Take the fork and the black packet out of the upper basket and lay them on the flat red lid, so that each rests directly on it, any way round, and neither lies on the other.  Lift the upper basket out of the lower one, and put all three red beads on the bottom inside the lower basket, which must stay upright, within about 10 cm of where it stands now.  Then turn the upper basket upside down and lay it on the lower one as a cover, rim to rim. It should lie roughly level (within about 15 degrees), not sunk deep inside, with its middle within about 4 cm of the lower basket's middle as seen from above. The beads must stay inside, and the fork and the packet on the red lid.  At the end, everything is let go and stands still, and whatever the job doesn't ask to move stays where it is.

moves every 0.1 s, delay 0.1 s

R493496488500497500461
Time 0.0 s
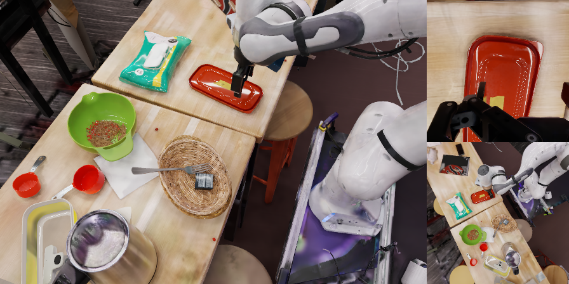C559 R522698412498600496459495409089e609590340

R487492475501494500461
R481488464501491500463
R478484456501490500473
R479482453500491500482
R480481452500491501492
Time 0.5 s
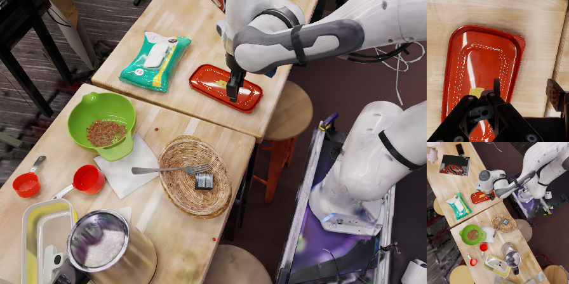C559 R515695402499600497470497405050e610590339

R481481453500491501500
R482481453500492501500
R482481454500492500500
R481481454500492500500
R480480455500492500500
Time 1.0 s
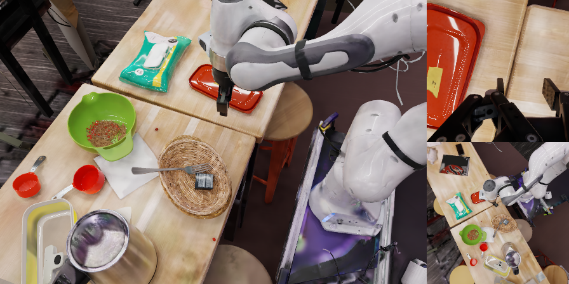C559 R507690386499600498482498402051e613591338

R480480455500491500500
R480480456500491500500
R480480456499491499500
R480480456499492499500
R479480456500492499500
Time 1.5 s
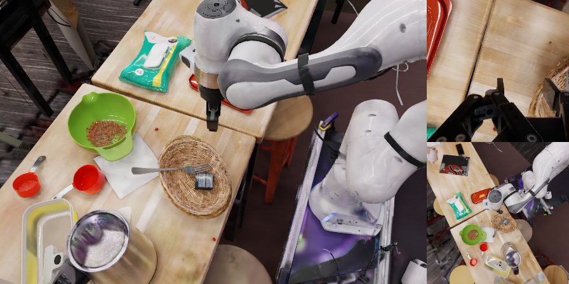C559 R499685370499600499496499400051e613591338

R477481456500492499500
R477482456500492498500
R483487469499495498500
R484489471499495498500
R485490474499495498500
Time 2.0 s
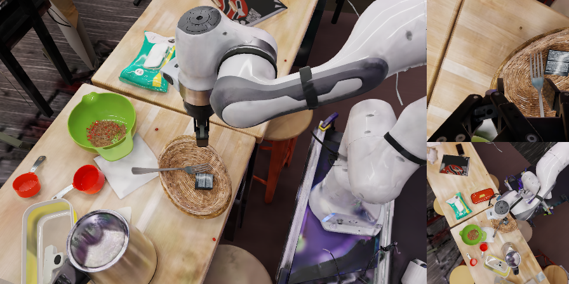C559 R492680357498600500507500400051e611590339

R485489473499495498500
R489491479499497498500
R490491481499497498500
R491492483
R492492483499498498500
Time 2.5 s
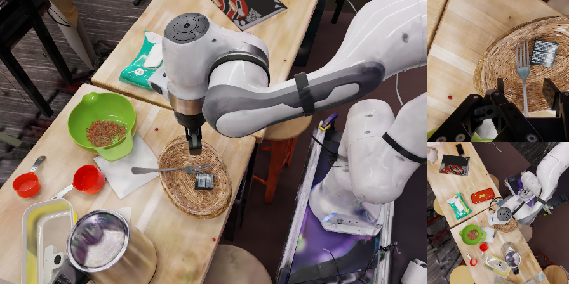C559 R488678351498600501513501401051e608590339

R493493484
R493493485499499498500
R494494486499499498500
R494494486
R494494486499499499500
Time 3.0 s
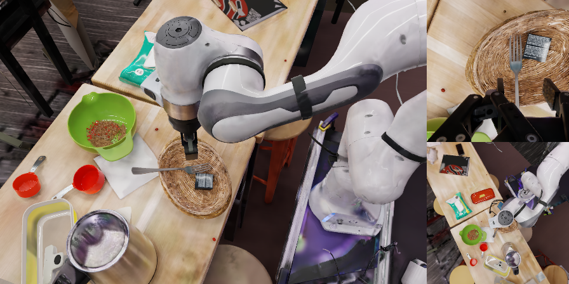C559 R486676347499600501516501401051e606589340

R496494488
R497495491
R499496493
R499496494
R499497494
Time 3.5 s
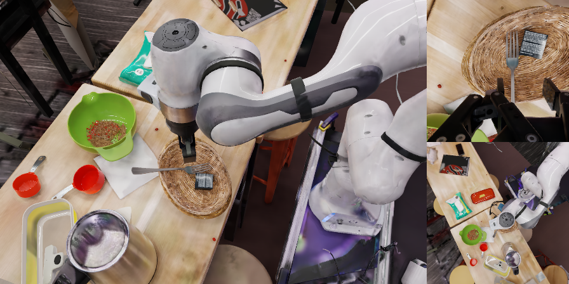C559 R485676345499600501517501402051e605589340

R499497494
R499497495
R499498497
R500499498
hold
hold
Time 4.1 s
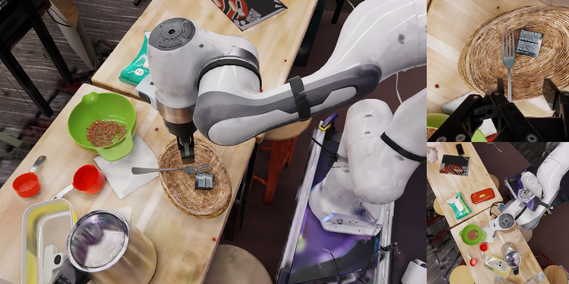C559 R485675344500600500516500401051e604589340

hold
hold
R496513501499499506475
R491526501498498512475
R488538502497497518478
R489545503496495521488
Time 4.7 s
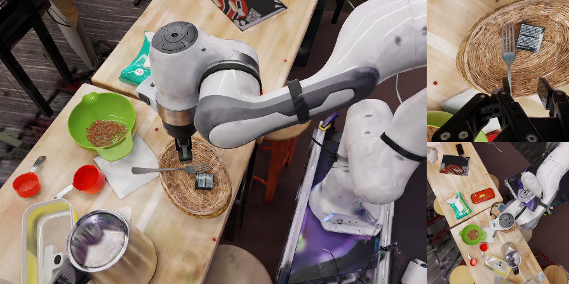C559 R482680343492600498516499401030e605589340

R492545505496494523500
R495543506496494524500
R497536505498494520500
R499531504499495515500
R499524502500496510500
